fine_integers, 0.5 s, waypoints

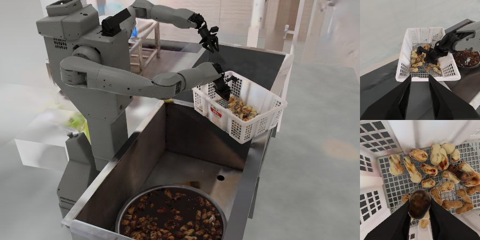R 623 320 81, 30 23 -92, 70 -72 5, 32. L 511 447 313, 66 -43 -61, -55 -84 -1, 39. Camera 968 -1457 1149, -28 78 -56, 94 34 0
62262,31955,8057,-27597,-11342,-5754,3156,51115,44735,31340,25071,-7548,12363,3872

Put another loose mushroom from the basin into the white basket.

62316,32399,4657,-27613,-11303,-5683,2895,51036,44773,31264,25070,-7533,12367,4008
